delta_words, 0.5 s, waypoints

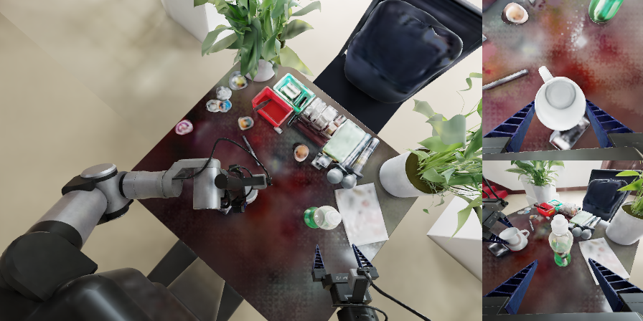R 274 741 -88, -2 50 87, 100 0 3, 103. L 13 854 91, 39 92 4, 11 0 -99, 89. Camera 932, 0 97 22, 100 0 0

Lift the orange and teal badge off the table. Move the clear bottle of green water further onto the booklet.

R left 1 near 1 tipaway 0 open 1 L up 1 tipaway 0 open 15
